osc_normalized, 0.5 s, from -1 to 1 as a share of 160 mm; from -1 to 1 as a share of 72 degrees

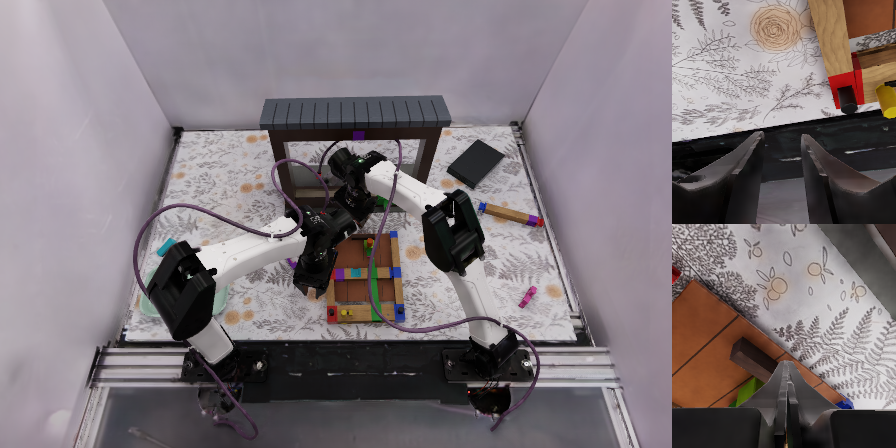R 367 -18 45, 14 15 -98, 72 -69 -1, 0. L 154 98 94, 4 1 -100, -28 -96 -2, 26. Camera -179 23 949, 51 2 -86, 0 -100 -2

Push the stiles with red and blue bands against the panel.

[-0.002, -0.001, -0.009, 0.000, 0.000, 0.000, 1.00, 0.095, -0.216, -0.148, 0.001, -0.010, 0.101, 0.45]
